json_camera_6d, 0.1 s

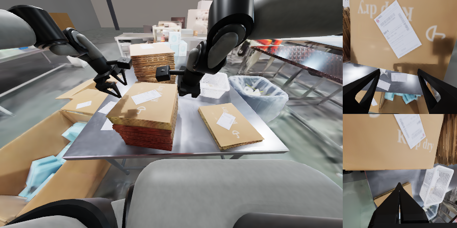R 42 -79 389, -21 36 91, 5 -92 38, 0. L -222 -112 430, 30 59 75, 2 78 -62, 88. Base. Camera 499, 0 -69 -72
{"right": {"position": [0.042, -0.079, 0.389], "rotation": [-0.976, -0.125, -0.180, 0.048, -0.924, 0.380], "gripper": 0.000}, "left": {"position": [-0.222, -0.112, 0.430], "rotation": [0.955, -0.201, -0.219, 0.022, 0.783, -0.622], "gripper": 0.088}, "base": [0.000, 0.000, 0.000]}

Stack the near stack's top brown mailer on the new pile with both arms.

{"right": {"position": [0.038, -0.079, 0.390], "rotation": [-0.975, -0.125, -0.181, 0.048, -0.924, 0.379], "gripper": 0.000}, "left": {"position": [-0.247, -0.109, 0.427], "rotation": [0.961, -0.093, -0.261, -0.090, 0.787, -0.611], "gripper": 0.089}, "base": [0.000, 0.000, 0.000]}
